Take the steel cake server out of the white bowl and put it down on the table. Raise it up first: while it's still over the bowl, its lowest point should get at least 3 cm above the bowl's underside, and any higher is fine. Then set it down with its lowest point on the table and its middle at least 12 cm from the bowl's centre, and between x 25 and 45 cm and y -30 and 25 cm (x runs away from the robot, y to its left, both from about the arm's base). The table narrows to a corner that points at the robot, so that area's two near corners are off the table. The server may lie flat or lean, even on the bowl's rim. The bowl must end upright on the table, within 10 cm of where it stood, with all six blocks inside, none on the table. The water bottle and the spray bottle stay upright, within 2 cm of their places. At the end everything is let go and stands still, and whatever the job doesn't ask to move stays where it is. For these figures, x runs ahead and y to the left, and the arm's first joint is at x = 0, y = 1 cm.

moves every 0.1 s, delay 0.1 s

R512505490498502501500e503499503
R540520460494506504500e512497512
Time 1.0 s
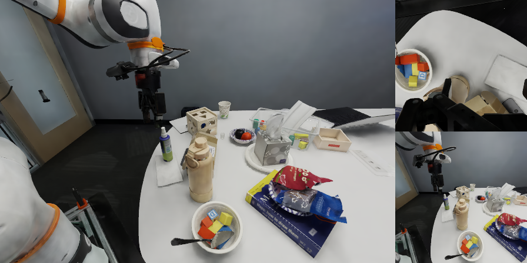C532 R461565360496596472436519575087e408464279

R572538416488511509500e524495521
R564535423490509508500e522496519
R565546394488511513500e532496522
R551549374488511516500e538497519
R534538401491508513500e529498513
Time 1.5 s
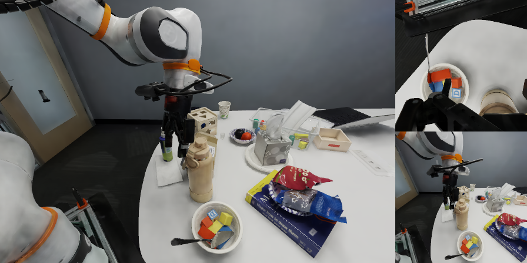C532 R484578328481590460446524580087e415463284

R520536401493508514500e530499509
R508526425495505511500e523500505
R503516451496502507500e514500503
R501508474498500504500
R501502490
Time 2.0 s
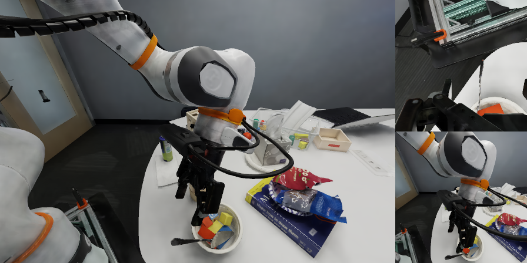C532 R489588301464583457451522584087e424463287

R502499495
R502498496
R502498496
R502499496
R501499497
